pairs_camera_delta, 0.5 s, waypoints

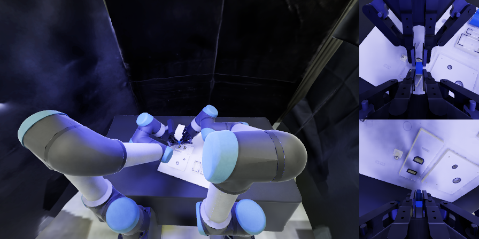R 17 135 980, -50 62 61, 14 75 -65, 11. L -23 140 977, 54 49 68, 14 75 -65, 11. Camera 932, -2 -65 -76

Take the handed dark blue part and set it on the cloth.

R: position x=+1 y=+0 z=-1 rotation rx=-0.5 ry=-0.1 rz=+0.0 grip=+14 | L: position x=+0 y=+0 z=+0 grip=-11
